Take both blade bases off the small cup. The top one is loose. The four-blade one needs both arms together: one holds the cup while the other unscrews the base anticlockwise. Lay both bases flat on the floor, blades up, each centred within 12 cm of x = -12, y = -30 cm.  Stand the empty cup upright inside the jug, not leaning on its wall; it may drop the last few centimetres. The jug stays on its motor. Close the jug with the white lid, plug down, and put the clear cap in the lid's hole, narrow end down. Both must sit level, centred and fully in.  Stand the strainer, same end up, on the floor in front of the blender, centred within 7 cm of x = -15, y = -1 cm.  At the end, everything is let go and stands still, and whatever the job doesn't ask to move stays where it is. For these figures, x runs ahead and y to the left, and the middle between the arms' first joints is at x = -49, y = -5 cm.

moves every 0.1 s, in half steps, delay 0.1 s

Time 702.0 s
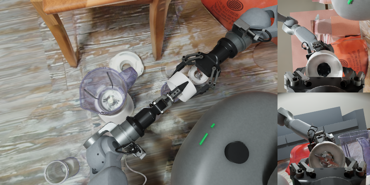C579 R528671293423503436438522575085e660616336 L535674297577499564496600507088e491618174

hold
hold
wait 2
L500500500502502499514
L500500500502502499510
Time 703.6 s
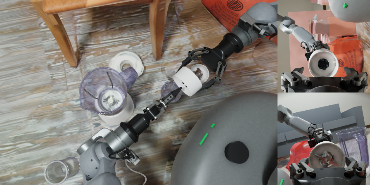C579 R535675301422510438441524577085e664610337 L528676292575505566493600501096e490614170

R540574579522518455490e543446508 L498530501466488518500
R534572584525518452490 L515528506464488517500
R533574582528518453490 L516524510464486517500
R531576581528518453490 L512524511464484520500e482464491
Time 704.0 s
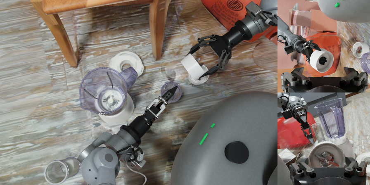C579 R542693319425547454462526589085e670602339 L526685292564533569482594472096e486606165

R533578574524518451490 L513522512464486520500e481468505
R530576576525518452490 L515526508463488518500
R530576576525516452490 L516528510463486518500
R529576575525518452490e473534499 L516528513464486520500
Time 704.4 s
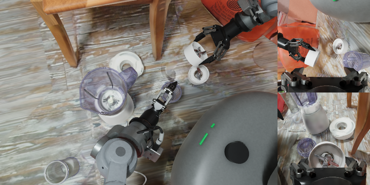C579 R551711336444579475483519597085e668600341 L526693293549561563474579444096e483603167

R525578573525518452490e461548497 L517526511463486518500
R520578570522518455490 L515528511463486518500
R515578568522518455490 L513528512463486518500
R514584548515514453490 L510530512463486518500
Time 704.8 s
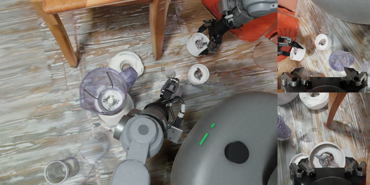C579 R555726350469595495502506600085e655604344 L528699295532582547472556422096e482605180

R532596541513510447490e290428583 L509532511463486518500
R545608535510508447490e296454549 L505536512461484519500
R538604542511506451490e304478522 L503536510461484519500e526528612
R524580538510502468490e361500499 L502534512463484521500e533524611
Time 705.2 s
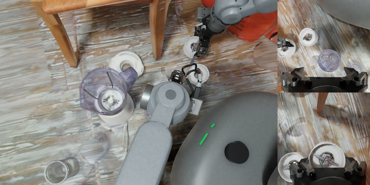C579 R559742353496600498510502599085e630600352 L530706296516596525476528407096e485609200

R510556521507498486490 L499536511464484520500
R506534508 L500536513470488515500
R503520503 L496536511476490512500
R500508503500500500514e469484503 L494530505486492509500e517490554
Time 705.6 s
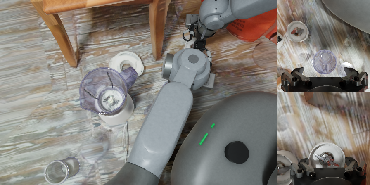C579 R560750356502600501510499600085e615601351 L531712298504600505483505402096e491612218

R500504503500500500512e464476504 L497522505495496504500e506486532
R507504502503496497510 L491512502
R508502504 L497504500
hold
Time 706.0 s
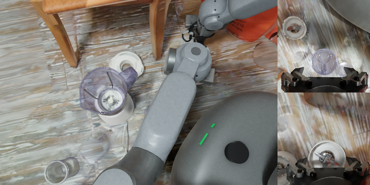C579 R560751356502600501509498600095e611599352 L531715298502600503484503401096e493611224

hold
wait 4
R500488500 L500514500
R500476500 L502528499
R501460502 L503542495
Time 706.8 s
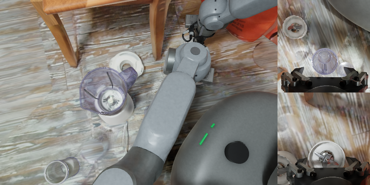C579 R559748356502600502509498600095e611596353 L530717299502600503485503401096e494612224

R503450500e499448517 L503548495
R502446499e494440518 L500544494
R506450500 L499536496
R510460497 L500524497e508504509
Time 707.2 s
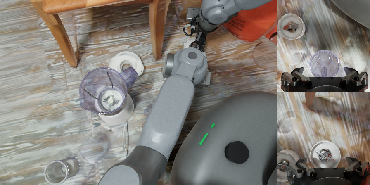C579 R559738356502600502509498600095e612588355 L531725298502600503484503401096e496615224

R506466498 L502514499e505500509
R504482499e491472505 L502506499498500501460
R504494499e486480502 L498502501498500501460
R504502499 L500500500500500500460
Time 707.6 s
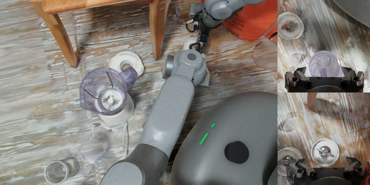C579 R559733357502600502510498600095e613583357 L531727299502600502484503401080e497615225

R503502495 L499500498499500498460
L499500498499500498460
L500500497500500500460
hold
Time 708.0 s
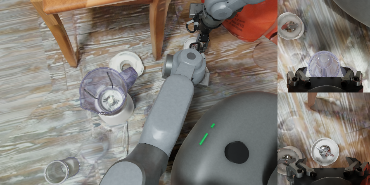C579 R560734356502600502509498600095e612583357 L531727298502600502485503401081e497615225

hold
hold
hold
R484500487500498506500 L499480498
R468500475499496511500 L496460498
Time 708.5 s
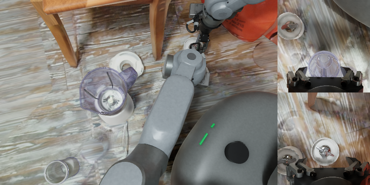C579 R559734356501600502509498600095e612583357 L531726297502600502484502401081e496614225

R451498458497494518500 L488424505500494500490
R439496449498494523500e483496499 L483402504500490500490
R434496443498492523500e481500495 L475384505503488500490
R437498441500490521500 L472378500503486500490
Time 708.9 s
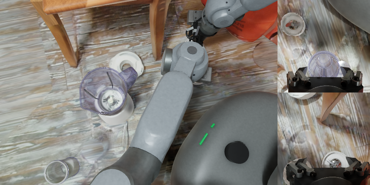C579 R547733346486599500505500600095e611584356 L527709297501600501491501400081e490606223

R431498440499492524500 L469374500503484500490e452420486
R430496439497492524500 L467372501504484499490e454410489
R428496443497492524500 L460372499503484500490
R426498447498492523500 L464376494500484500490
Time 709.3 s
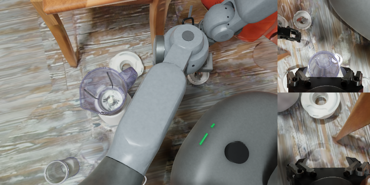C579 R532732335469595498499502600095e608587355 L520684295502600501504501400081e481591219

R425498448498492523500e494540487 L467374499501484502490e470410486
R422498454499492524500e496544485 L466374500503484500490e473400486
R416498469499492527470 L457374499503484503490
R413500477499488527470 L459376495501482502490
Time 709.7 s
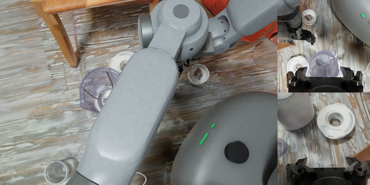C579 R517732325453588494492503600088e606594352 L513659294501600501516501401081e476574216

R414504488499486527478 L462378498503484500490
R415506496500486528494e482546476 L453384497501484502490
R423508502501490523500e484544474 L433410491501482502490e499398467
R431506506500494516500 L412430488501480502490
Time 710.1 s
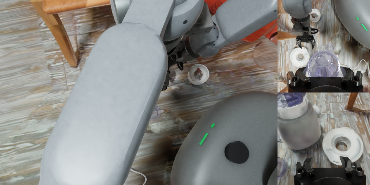C579 R501733322439578488482501598066e602601348 L505637292502600502527502404081e474557210

R444502505501496510500 L391460482500480503490
R461502504 L388480482501482502490e498466457
R483502501 L399500483500484500490e500472466
R491498502 L410508487501484502490
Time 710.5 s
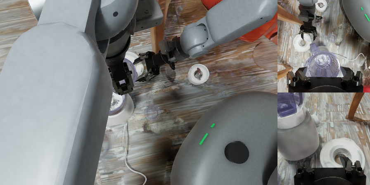C579 R492733322436575487480500598066e598605345 L484632288501600502538502408081e474549203

L443518491500488500490
L464522494500492500490
L486516499e504482502
L493506501e505476503
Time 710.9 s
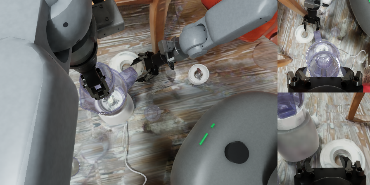C579 R492733322436575487480500598066e598605345 L477636286501600502544501410081e474548201

L494496502
L498496504
L500498503
L500498503
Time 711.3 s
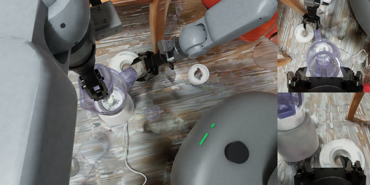C579 R492733322436576487480500598066e597606344 L476635287501600502544502410081e474546201

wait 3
R492512499 L500520500
R482524497 L500542500
R475538492 L500572494
R471546493 L499588493e499512514
R478544495 L499596493e500514518
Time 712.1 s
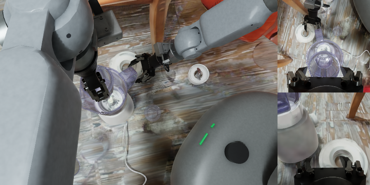C579 R488740321436576487480501598066e594610340 L476648287501600503544503410081e473550202

R484538500 L496594493
R491524502 L499592496
R496516501 L502592493
R497506500500500500460e508512494 L500578497
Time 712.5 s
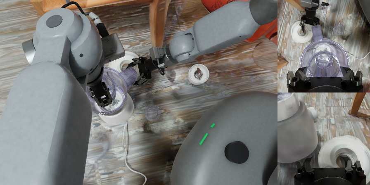C579 R486745321436576487480500598066e591615335 L475665287501600503544502410081e473556205

R500502500500500500460e510510497 L500570497
R500498503500502500460 L499558498
R503502503500500500460 L500552497
R502502499500500500460 L500542497
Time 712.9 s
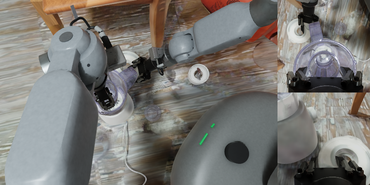C579 R486746321436576487480500598045e592616334 L475677287501600503544502410081e473562208

R501500502500500500460 L500536497
L499524498
L500518497
L499510498500500500514
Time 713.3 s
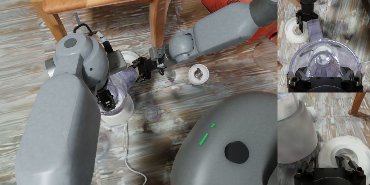C579 R486746321436576487480500598045e592616334 L475682287501600503544502410081e473565209

L500506497500500500507
L502504499500500500506
L502504499
L500504497
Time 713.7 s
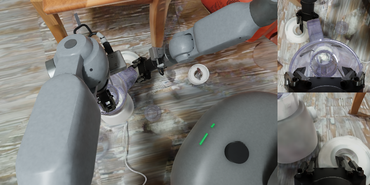C579 R486746321436576487480500598045e592616334 L475682287501600503544502410088e473565209

L500504497
hold
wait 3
R506482495 L500478500
R512464493 L500456500
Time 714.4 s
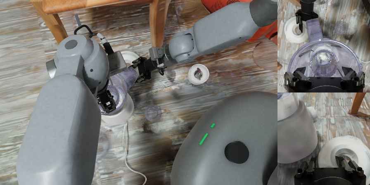C579 R487745321436576487480501598045e594614336 L476682286501600502544502410088e473564208

R530438485500504500490 L500426503
R550424476500506500490 L501410504
R572414458499506498490 L499408496
R585410452499508498490e596458552 L496412485503500497500
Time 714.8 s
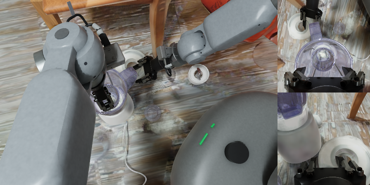C579 R495731317436576491484499599045e603606345 L475666286501600503544502410088e473558203

R588406447499508498490e606466542 L488432461505500490509
R587402451497510500490 L481446443507498486509
R584398450497510500490 L473462421507496484507
R585400452497510500490 L471466412509498482500
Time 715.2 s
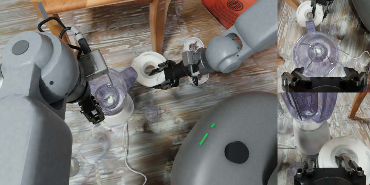C579 R513712308437578495491499600045e620599353 L471655275509599507545502411096e472553188

R572400449499506498490 L468470406509498482500
R562398453497506497490e575478505 L469472411509498482500
R526388460499502498490e558482504 L475476424507498486500
R500380469499500498490 L476480437505496490500
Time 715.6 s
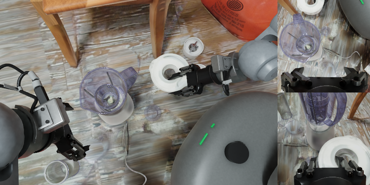C579 R526693299440580497494500600045e632592355 L465651256521597513547502411096e474553170

R467368473500494500490 L486484459503498495500e513486463
R456368472500492500490 L490488472e509480479
R447366474501492502490 L494492490
R447368471502492499490
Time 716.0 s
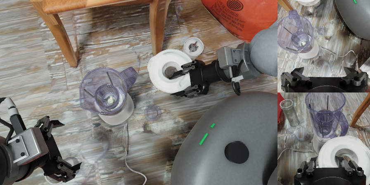C579 R520669294442581494491500600045e629585357 L462649250523596514547502412096e476552163

R433386473502490499490
R417404470501490502490 L503498503
R396440470502492499490e379454492 L503498503e502478506
R379464466503490497490e362452483 Le501476507
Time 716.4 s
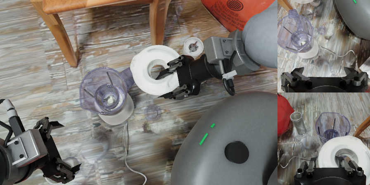C579 R506650288445583491484501599045e613578357 L462649250523596515548502412096e476551163

R372488466503490495490
R374500465502490493490
R392506471503492495490
R414514478505494493490e404446455
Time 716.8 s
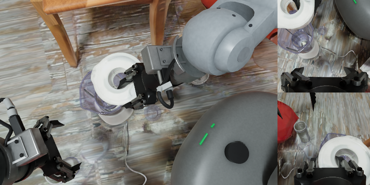C579 R482649281449585488477500597045e590571351 L462649250523596514547502412096e477549164

R452528486504496492490e432450463 Le502476506
R471528496503498495490 Le502474509
R490522501
R494506502e489488493
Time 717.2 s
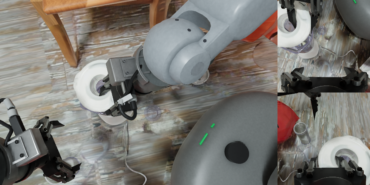C579 R475653279453587488475500597045e580564346 L462648250523596514547502412096e477547164

Re495488497
hold
hold
hold
